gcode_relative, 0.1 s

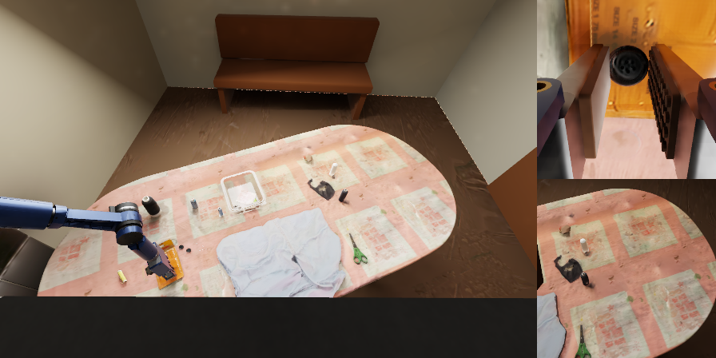R 327 -506 701, 78 1 -63, 2 -100 1, 75. L 279 372 25, 0 0 -100, 83 55 0, 19. Base. Camera 23 1 929, 61 1 -79, 0 -100 -1

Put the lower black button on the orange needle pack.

T2 G91 G1 X-1.2 Y-0.8 Z-0.5 A0.1 B0.1 C0.0 S31.8
